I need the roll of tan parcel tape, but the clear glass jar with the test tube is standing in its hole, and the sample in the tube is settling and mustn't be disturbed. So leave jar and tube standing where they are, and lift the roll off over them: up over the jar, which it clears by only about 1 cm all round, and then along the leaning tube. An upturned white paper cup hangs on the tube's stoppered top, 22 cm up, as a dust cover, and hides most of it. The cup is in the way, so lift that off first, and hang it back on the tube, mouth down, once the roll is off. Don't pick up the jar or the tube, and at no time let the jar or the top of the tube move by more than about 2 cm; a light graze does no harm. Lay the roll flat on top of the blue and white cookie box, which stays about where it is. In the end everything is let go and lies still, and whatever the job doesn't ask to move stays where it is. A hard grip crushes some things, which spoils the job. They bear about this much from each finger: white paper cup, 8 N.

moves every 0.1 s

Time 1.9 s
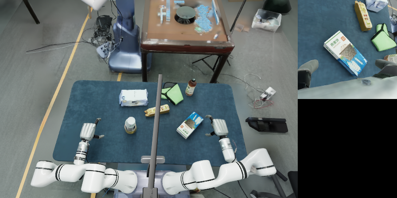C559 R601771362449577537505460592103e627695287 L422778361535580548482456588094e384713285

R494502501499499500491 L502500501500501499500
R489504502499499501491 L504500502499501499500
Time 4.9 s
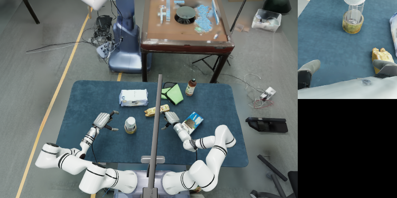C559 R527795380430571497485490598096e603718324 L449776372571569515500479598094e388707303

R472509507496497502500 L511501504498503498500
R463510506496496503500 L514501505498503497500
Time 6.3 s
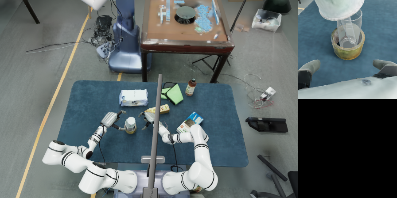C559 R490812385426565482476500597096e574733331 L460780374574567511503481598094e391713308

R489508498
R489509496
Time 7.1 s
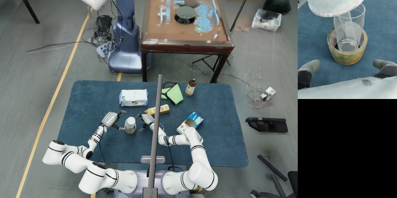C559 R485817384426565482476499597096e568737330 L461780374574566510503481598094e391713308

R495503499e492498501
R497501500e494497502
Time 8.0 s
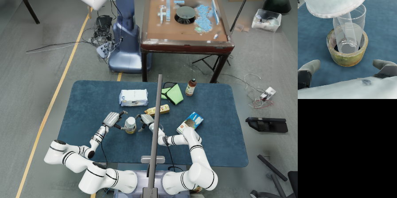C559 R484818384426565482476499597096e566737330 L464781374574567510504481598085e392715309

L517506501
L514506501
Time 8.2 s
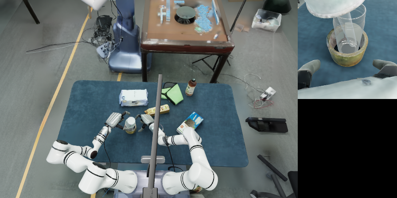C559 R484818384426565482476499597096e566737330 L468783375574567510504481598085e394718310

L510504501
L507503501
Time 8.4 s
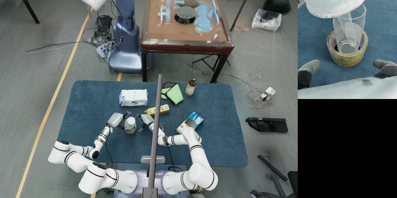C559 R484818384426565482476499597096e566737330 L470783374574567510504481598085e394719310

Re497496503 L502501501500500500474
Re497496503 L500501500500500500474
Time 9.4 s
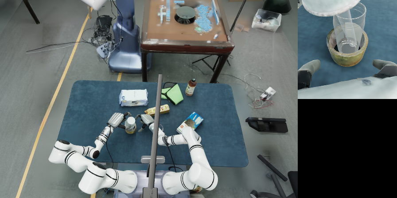C559 R484818384426565482476499597096e566736330 L470783375574566510504481598060e395719311

L501494498
R496502499 L504482496
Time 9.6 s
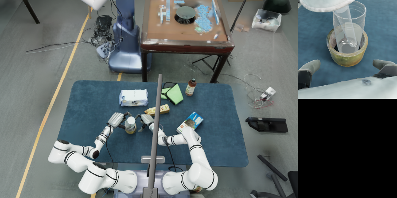C559 R484818384426565482476499597096e565736330 L471781374574567510504481598060e394718310

R492504498 L505472495
R487506495 L505465494
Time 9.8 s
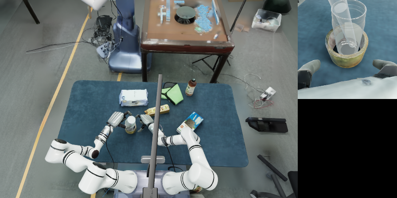C559 R482819384426565482476499597096e563737330 L472775373574567510504481598060e392713310

R485506495 L506465494
R487505495 L505471495
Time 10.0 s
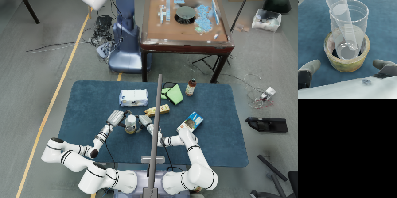C559 R479820383426565482476499597096e561738329 L473768372574567510504481598060e391708309

R489502496 L498472495
R489501496 L490469495
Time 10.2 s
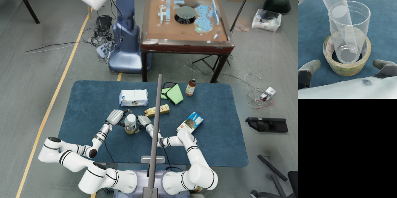C559 R478820383426565482476499597096e560739329 L473764371574566509504481598060e391704309

R490500497e489497501 L490475497
R493500498e490495501 L483480498
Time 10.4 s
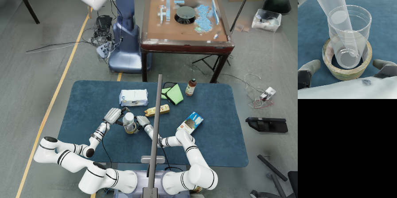C559 R475820382426564482476500597096e557739328 L469757370574566510504481598060e390696306

R496500499 L476480497
R496501498 L471479499
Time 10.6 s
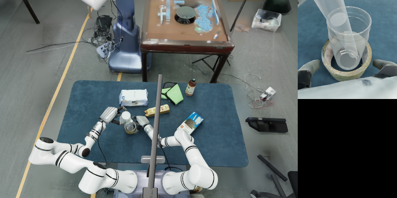C559 R475820382426565482476499597096e556738329 L464753370575566509504482598060e389690304

R497501498 L483488499
R498500499499500500468 L484490499
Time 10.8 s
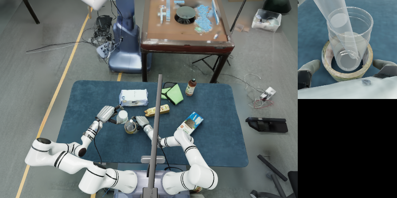C559 R474821382426565482476500597089e555738329 L461750370575566509504481598060e389685301

R499500500499500500468 L483488498
R499500499500500500484 L480489500
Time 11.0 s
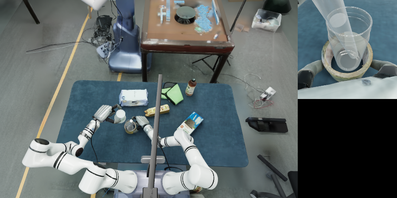C559 R474821382426565482476500597083e555738329 L457747370575566509504482598060e390681300

R499500499500500500484 L485492499
R499500499500500500484 L488494499
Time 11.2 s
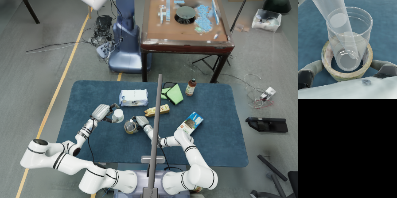C559 R474821382426565482476500597083e555738329 L455746370574566509504481598060e390679298

L490495499
Re495495502 L492496499
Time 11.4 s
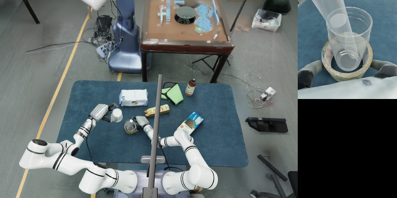C559 R474820381426564482476500597083e555738329 L453744371574566509504481598060e391677298

Re495495502 L493497499
L493497499
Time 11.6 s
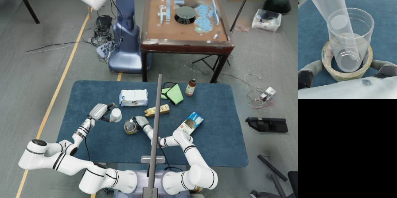C559 R474821381426565482476500597083e554737329 L452744370574566509504481598060e391676297

R502500501 L493497499
L493497499
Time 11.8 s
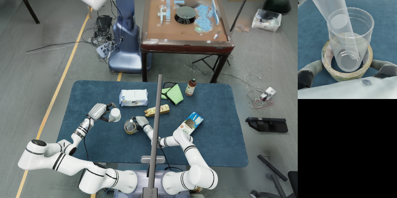C559 R474821381426565482476500597083e554737329 L451743370574566509504481598060e391675297

L494498499
L496500499
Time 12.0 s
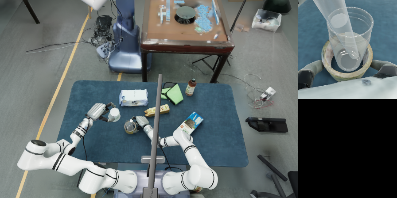C559 R474821381426565482476500597083e554737329 L450742370574566510504481598060e391675296

hold
hold
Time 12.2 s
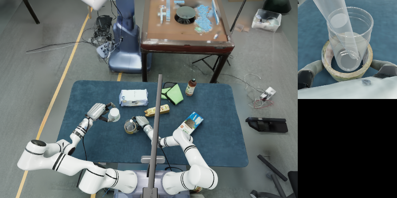C559 R474821381426565482476500597083e554737329 L449742370574566510504481598060e391675296

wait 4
R500497500
R500494500
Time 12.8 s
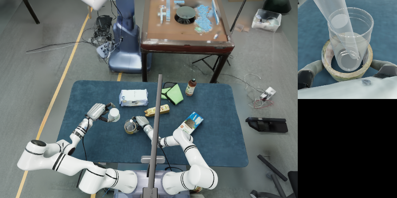C559 R474820381426565482476500597083e554736330 L449742370574566510504481598060e391675296

R499486501
R499481501
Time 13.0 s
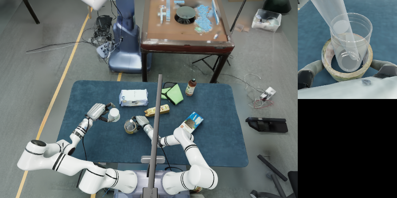C559 R474817381426565482476500597083e555734331 L449742370574566510504481598060e391675296

R499475501501500502490
R500473500502500503490
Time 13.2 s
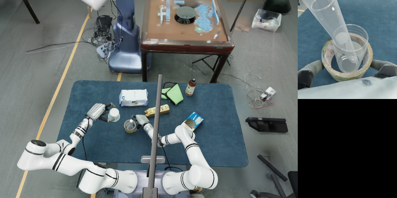C559 R474812381426564482476499597083e557731333 L449742370574566510504481598060e391675296

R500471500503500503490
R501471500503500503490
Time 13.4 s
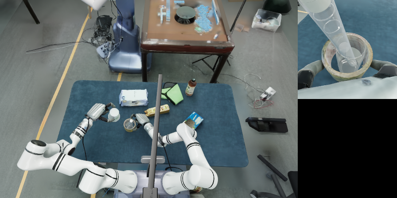C559 R475807381424563483476497597083e559728334 L449742370574566510504481598060e391675296

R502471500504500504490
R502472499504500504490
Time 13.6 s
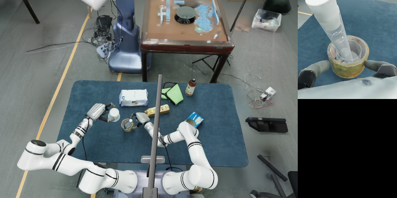C559 R475801381423562485476493597062e561726336 L449742370574566510504481598060e391675296

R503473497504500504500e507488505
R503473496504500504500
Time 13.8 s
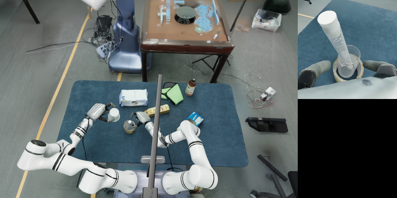C559 R476796380421560487476490597060e563723336 L449742370574566510504481598060e391675296

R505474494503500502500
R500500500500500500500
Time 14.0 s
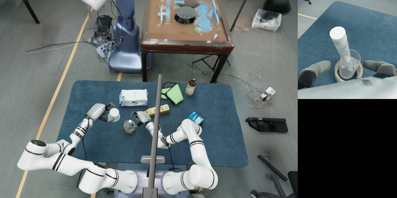C559 R476792380420559488477488596060e564721337 L449742370574566510504481598060e391675296

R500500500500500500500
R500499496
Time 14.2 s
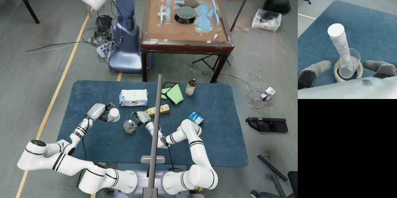C559 R476792379421560488476489596060e563722337 L449742370574566510504481598060e391675296

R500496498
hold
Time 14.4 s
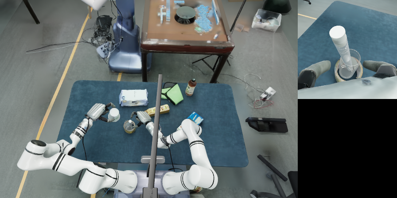C559 R476792379421560488476488596060e564721337 L449742370574566510504481598060e391675296

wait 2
R501503502500499500505
R502506504499499500505
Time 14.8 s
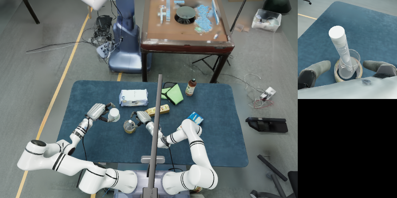C559 R477792380421559487476488596060e564721337 L449742370574566510504481598060e391675296

R505514508497498499516
R506520511497496499516
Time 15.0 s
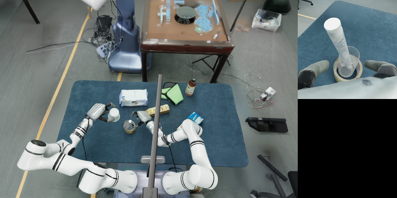C559 R477795381421559485474490596069e565722337 L449742370574566510504481598060e391675296

R508524513497495498521
R508526512496495498516
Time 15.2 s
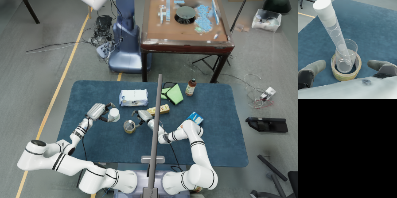C559 R479800384422559481471493595081e566724336 L449742370574566510504481598060e391675296

R505528508496496498513
R503528504497496498508
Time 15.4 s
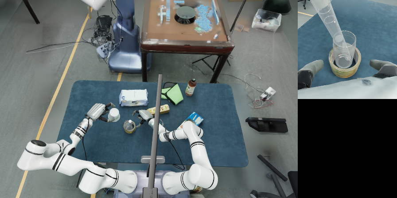C559 R480805386422559477469495595087e566726335 L449742370574566510504481598060e391675296

R501521500498497499505
R501517500499498499500
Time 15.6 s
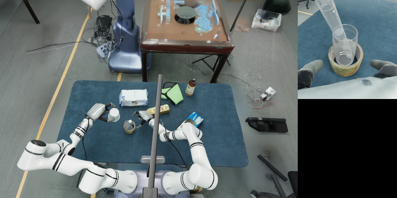C559 R480808386423559475467497594088e565729334 L449742370574566510504481598060e391675296

R500516499
R500515498499498499500
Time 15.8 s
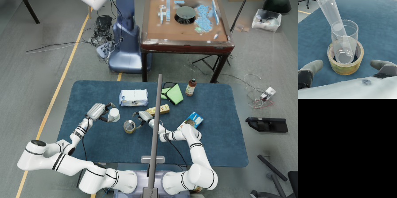C559 R480811386423559474466497594088e565731333 L449742370574566510504481598060e391675296

R500512498
R501510500499499499500
